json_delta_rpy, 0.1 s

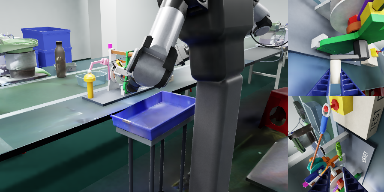R 387 -203 140, 75 44 -49, -59 11 -80, 23. L 344 92 80, 73 -50 -47, 3 -66 75, 17. Camera -569 1004 473, 64 -69 -33, -73 -68 1

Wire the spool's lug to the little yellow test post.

{"left": {"position": {"x": 0.0, "y": -0.9, "z": -0.7}, "grip": 0.00}}
